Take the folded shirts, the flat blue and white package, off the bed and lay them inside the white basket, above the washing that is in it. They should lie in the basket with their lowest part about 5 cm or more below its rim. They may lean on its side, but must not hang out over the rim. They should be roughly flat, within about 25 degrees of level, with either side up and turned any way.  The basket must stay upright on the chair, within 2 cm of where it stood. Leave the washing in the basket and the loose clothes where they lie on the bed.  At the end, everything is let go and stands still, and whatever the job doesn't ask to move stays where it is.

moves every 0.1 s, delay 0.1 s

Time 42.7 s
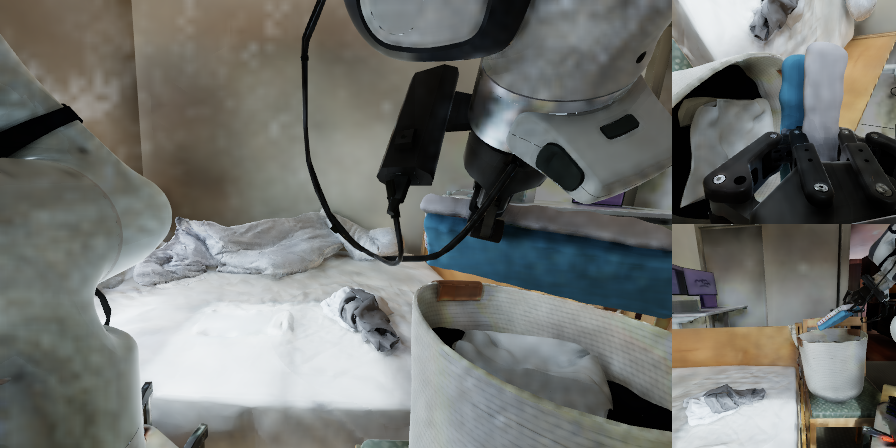C510 R545517341523561576534422553023e416439298

R515496490497504499490
R512496492497503499490
R512496492497503499490
R511496492497503499490
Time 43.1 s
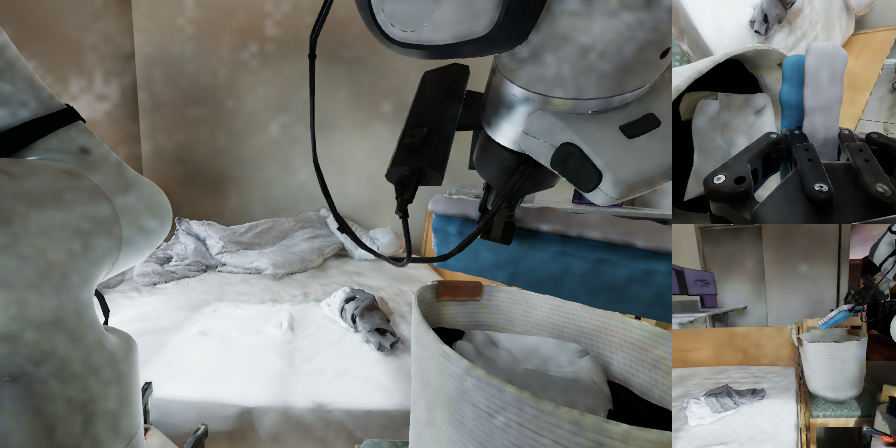C510 R547517339524562575535423552023e418439298

R510496494497502499490
R506498496
R503499499
hold
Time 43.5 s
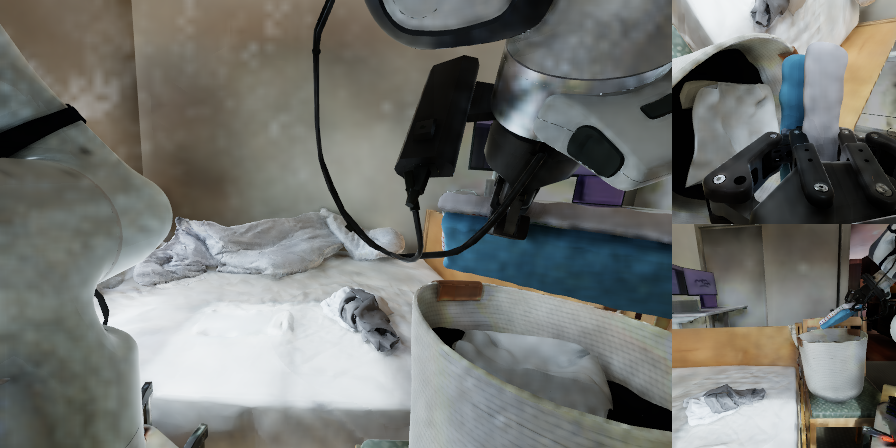C510 R549516337526563573536424554023e418439298

hold
hold
hold
hold
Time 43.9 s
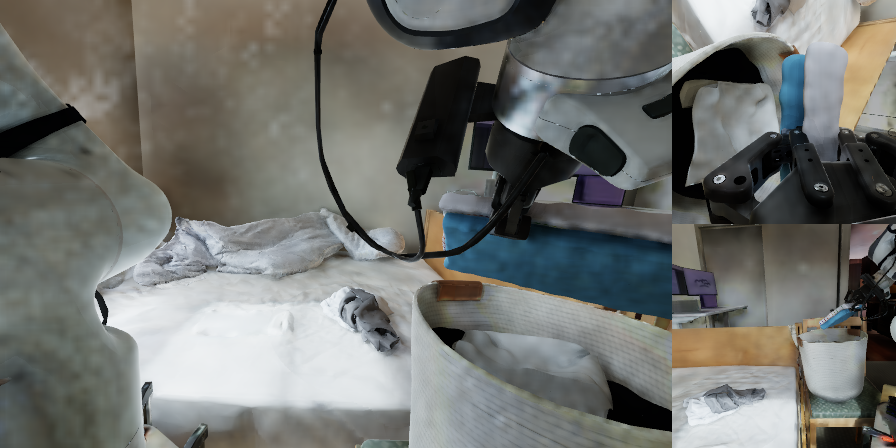C510 R549516337526564573536424554023e419439298

hold
R504512503
R508525507
R512536510
R514543513
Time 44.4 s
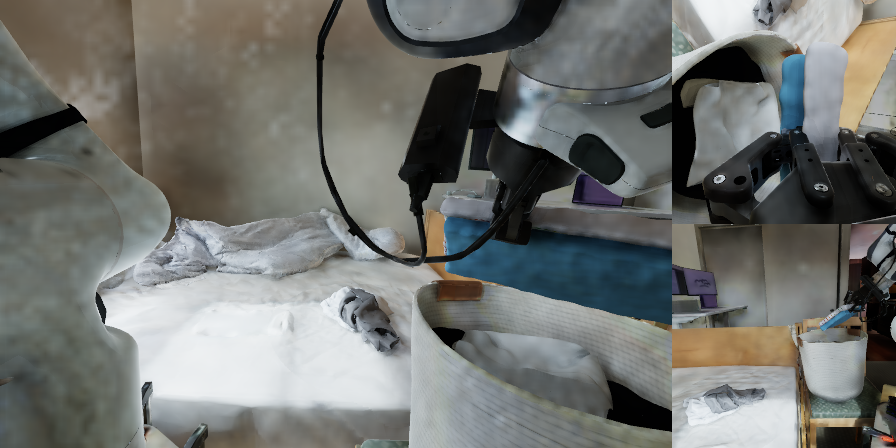C510 R551520339526565572537425554023e422438298

R515545513
R515545513
R514540512502499497490
R513533511501499497490
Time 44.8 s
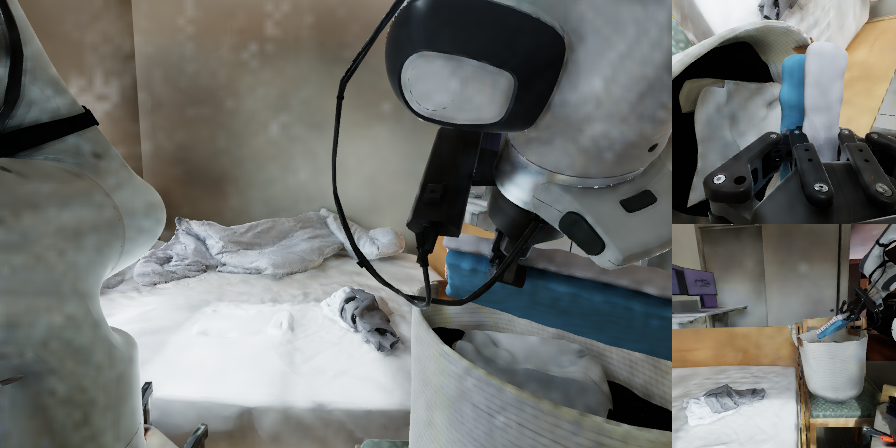C510 R555533343525565572538425554023e432436299

R512528511501499497490
R512523511501499497490
R512522511502499497490
R512522511501499497490
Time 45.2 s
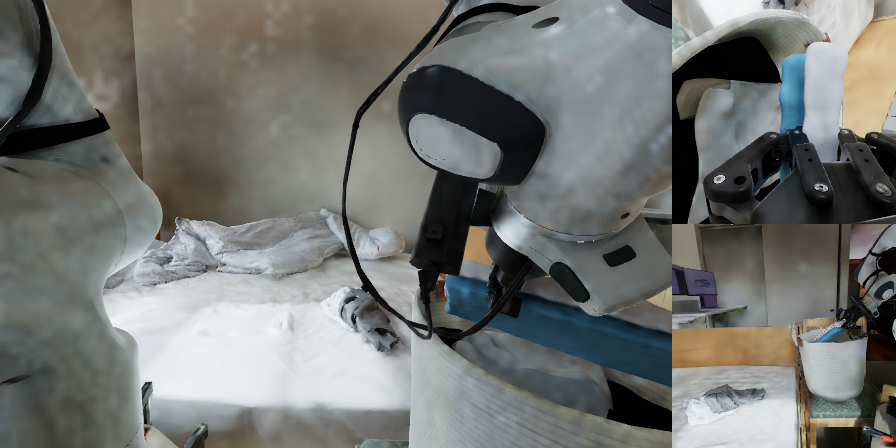C510 R557542346525565572538425554023e441436300

R512523511501499497490
R512524512501499497490
R511524512501499497490
R511524512501500497490
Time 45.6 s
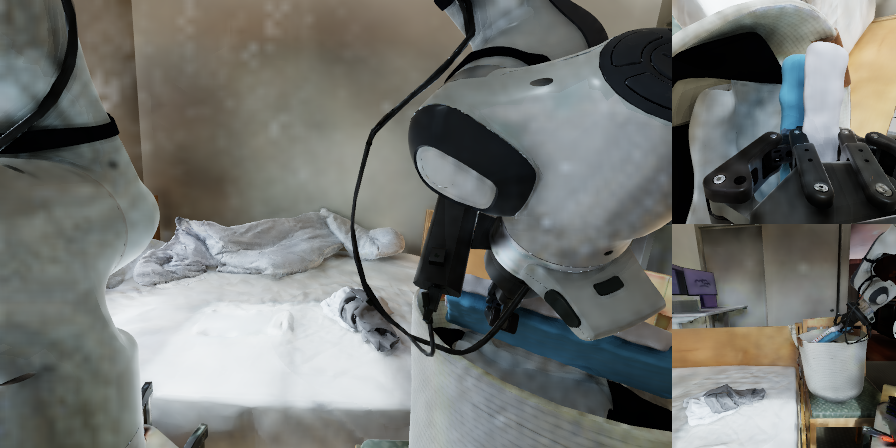C510 R559547349525564573538424553023e448436302

R508521508500500497490
R504520502492499502540
R501520496485499506540
R498522493484500508540
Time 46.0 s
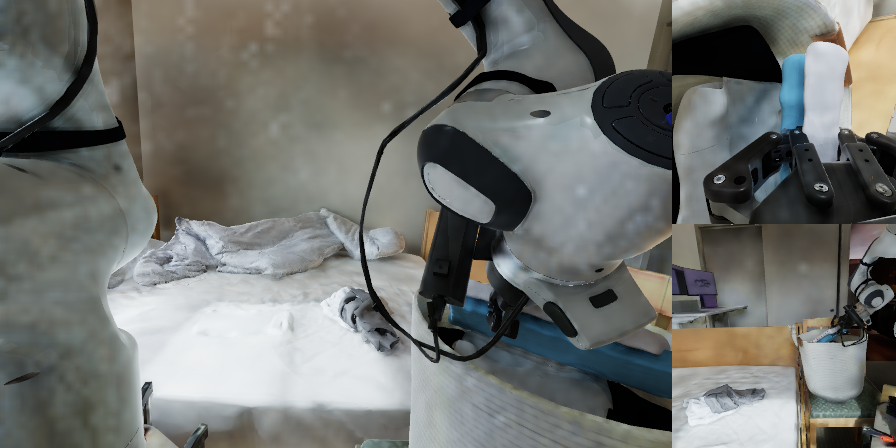C510 R561551350524567570538427557033e452436304

R496520495487500508538
R496517495491500506528
R495516494493501506518
R495515494494501505509
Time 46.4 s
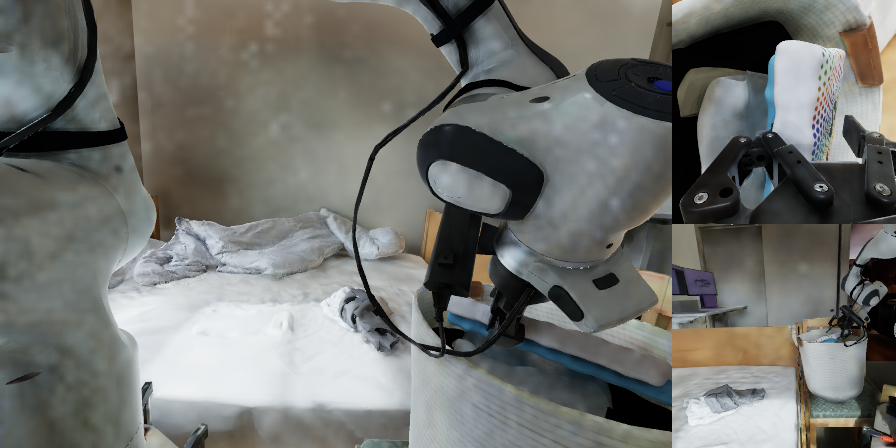C510 R561555349519576562542436565070e453437305

R495515494494501505500
R495513495494500505500
R496511497496500504500
R496509498497500503500
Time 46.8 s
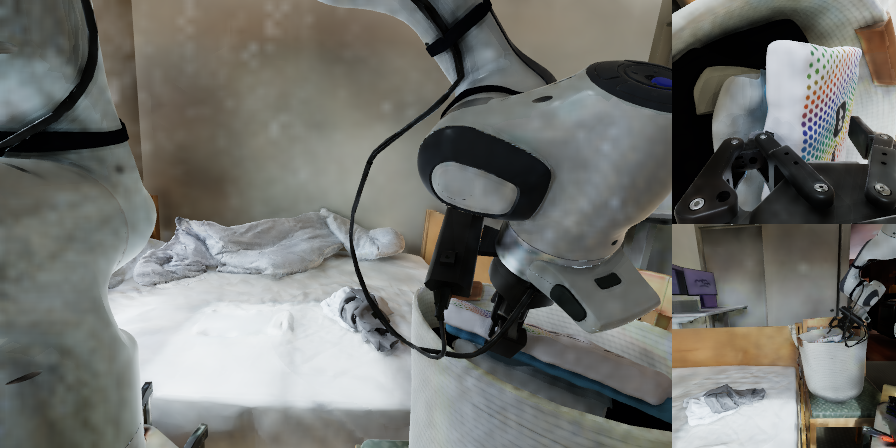C510 R560557347517580558544441568071e454437305

R496508499
R496508499
R496508499
R496508499
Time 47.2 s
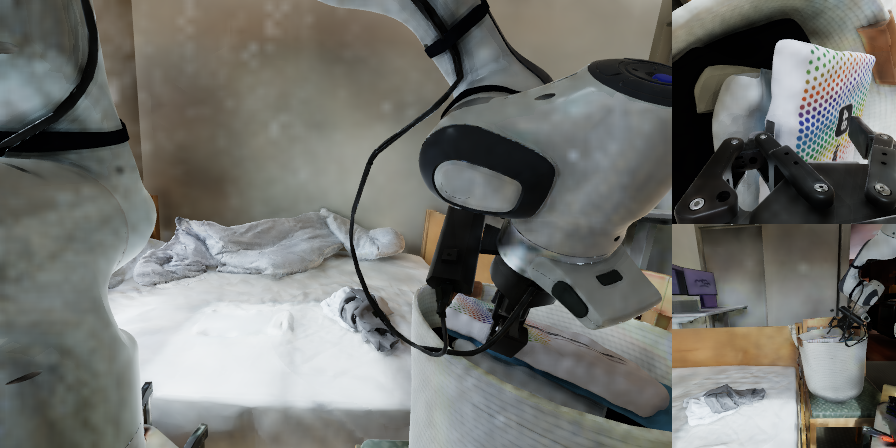C510 R561557347516580558544442568071e454437305

R496508499
R496506498
R497504498
R498501498
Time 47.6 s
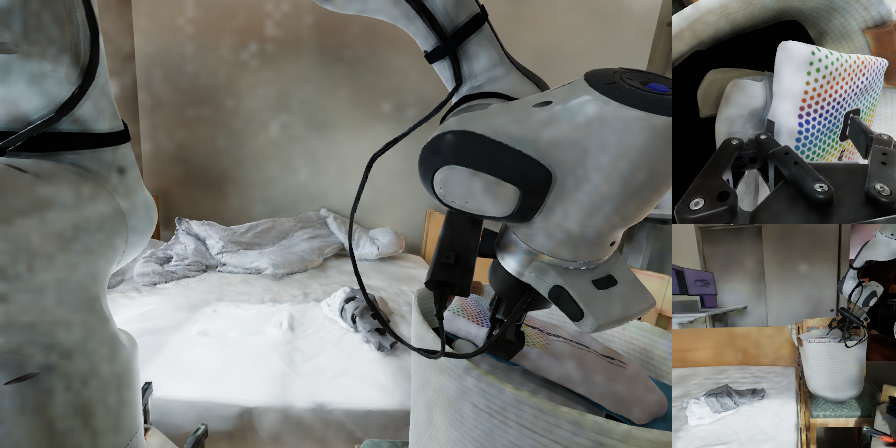C510 R560559347515581557545443569071e455437306

R498500499
R498499499
R498499500
R498499500
R498499500
R498499500
hold
R499498500
R499498500
R499498500
R498491496
R497485493
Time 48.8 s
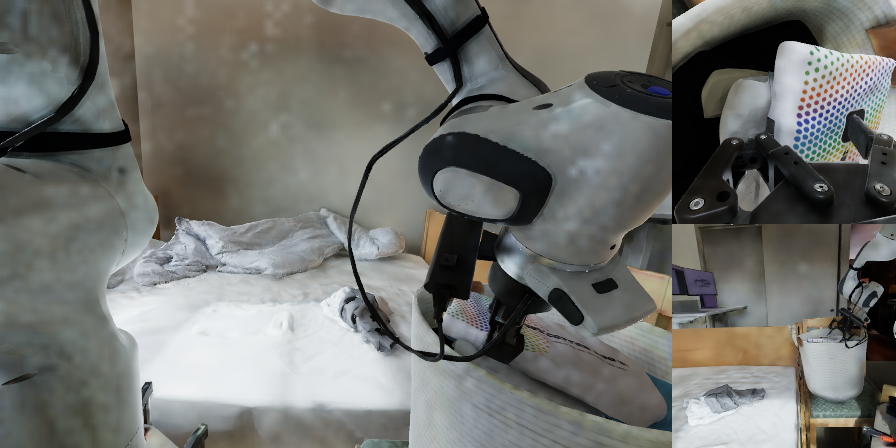C510 R560559347515581556545443569071e454437305

R496479490
R495475489
R494461490
R492449491503500501500
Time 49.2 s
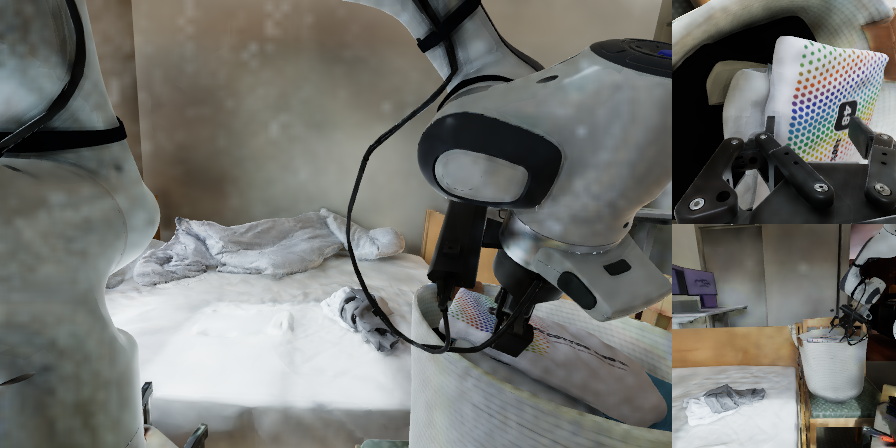C510 R560553344517582555545444570071e449436304

R494435493503500501500
R496424494503500501500
R505425493497501503505
R513430492490502504505
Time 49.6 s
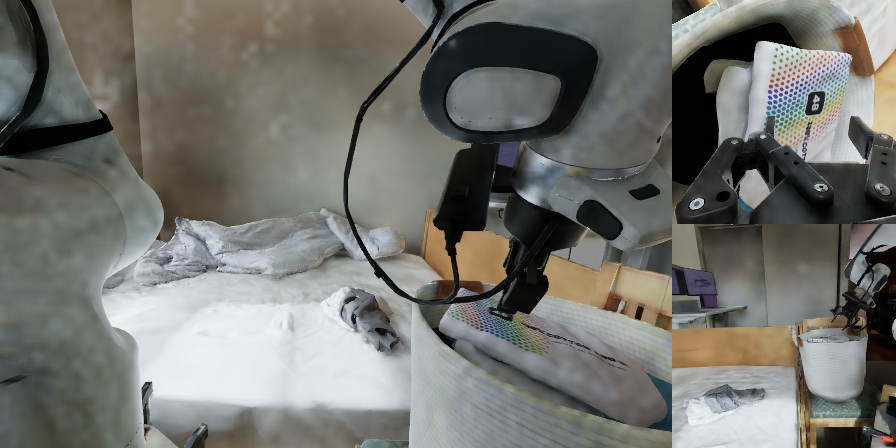C510 R560534341518582554545444570072e439436302

R523438491484503505510
R531446492480504506507
R536451491477505507512
R541454490476505508507
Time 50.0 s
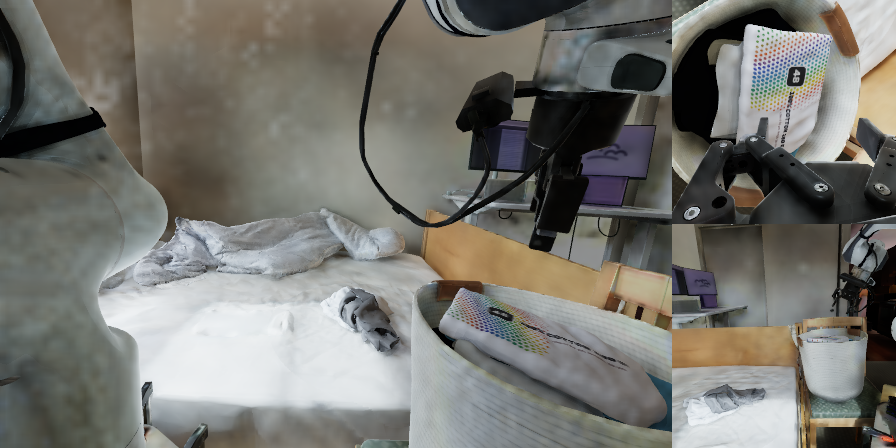C510 R565514337520591536548459578084e435436302

R534471493484504508505
R526487497492502507500
R517501498497501507500
R510506498499500506500
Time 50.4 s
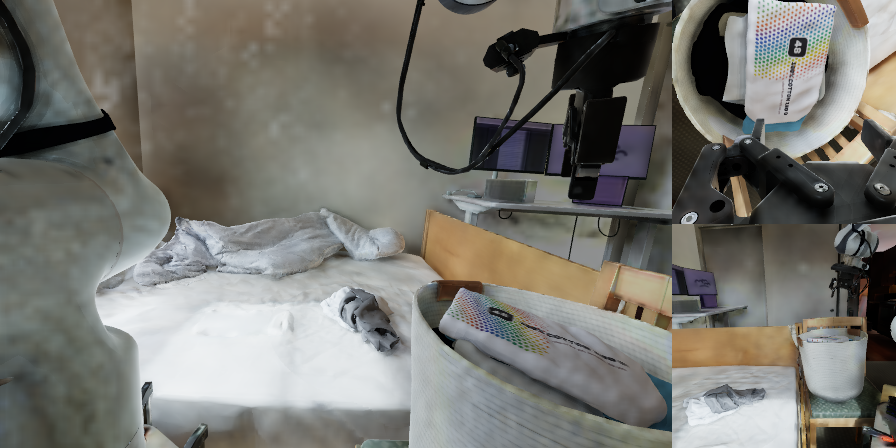C510 R572506336519596522552471580089e441436305

R506505499500499505500
R504503501500499505500
R504502501500499504500
R503501501
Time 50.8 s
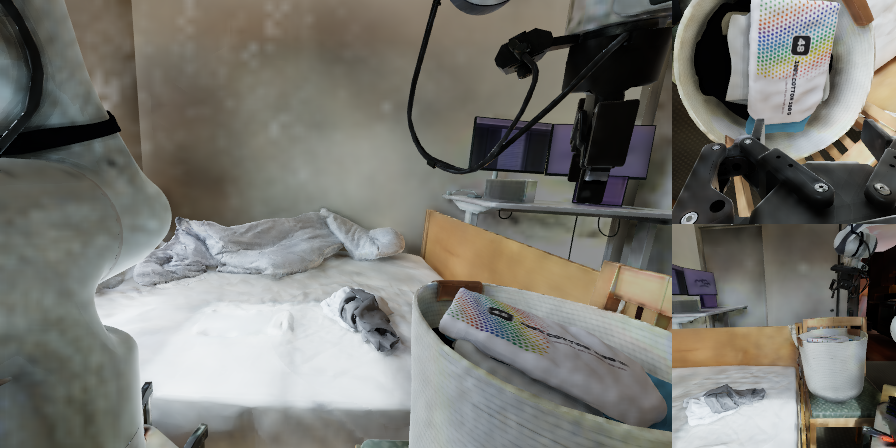C510 R573507335516596521553474580089e444436305

R502501501
hold
hold
hold
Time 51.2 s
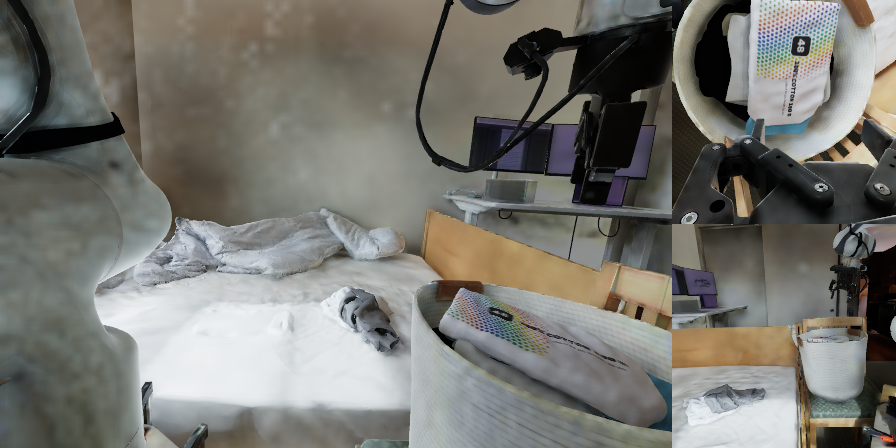C510 R574507336513597521553475581089e446436305

hold
hold
hold
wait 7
R498501500
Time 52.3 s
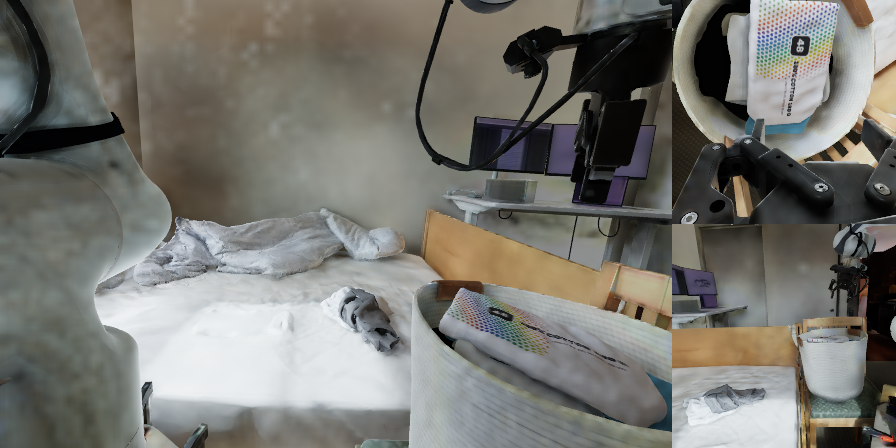C510 R574507336514597521553475581089e446436305

R499502500
hold
hold
hold
hold
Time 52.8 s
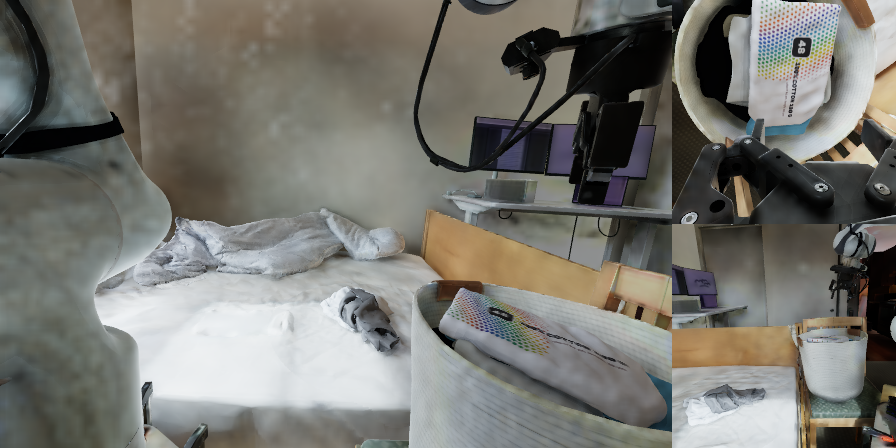C510 R574507336513597521553475581089e446436305

done
